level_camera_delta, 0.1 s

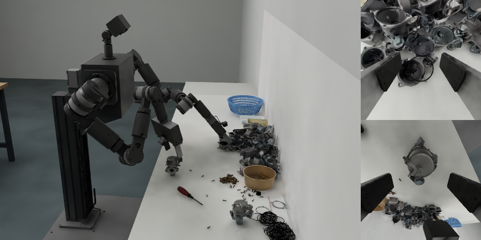R -31 729 1591, 25 95 19, -59 -1 81, 86. L 245 788 1874, 61 78 13, 21 0 -98, 60. Camera 853, 0 34 94, 100 0 0

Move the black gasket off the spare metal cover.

R500502498499500500500 L501503500501497498498
